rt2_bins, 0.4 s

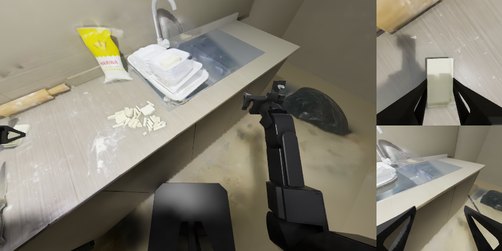R 587 -268 82, 96 -1 -26, -1 -100 0, 99. L 428 737 13, 44 4 -90, 9 -100 0, 47. Base. Camera 218 25 461, 50 0 -87, 0 -100 0

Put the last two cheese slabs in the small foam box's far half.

0 128 128 128 128 128 128 3 123 115 154 130 136 133 148 128 128 128
